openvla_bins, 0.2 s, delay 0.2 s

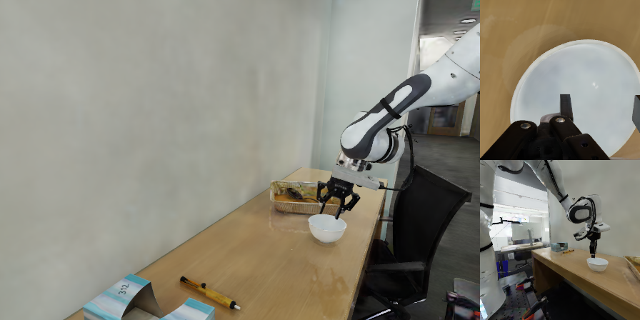R 298 178 950, -27 92 27, -94 -31 12, 50. Camera 499, 1 -97 -23

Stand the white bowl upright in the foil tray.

142 138 131 128 128 128 148
